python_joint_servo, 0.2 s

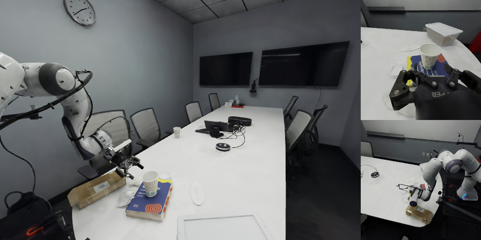R joints 27 51 -1 -105 -67 111 -25, 558 48 150, 20 -85 -48, -98 -22 -2, 88. Camera 99 -537 662, 81 52 -28, 54 -84 -2
arm.servo_j([0.466, 0.882, -0.021, -1.837, -1.163, 1.931, -0.438])
arm.gripper.move(0.088)

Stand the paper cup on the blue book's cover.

arm.servo_j([0.476, 0.823, -0.008, -1.877, -1.133, 1.891, -0.475])
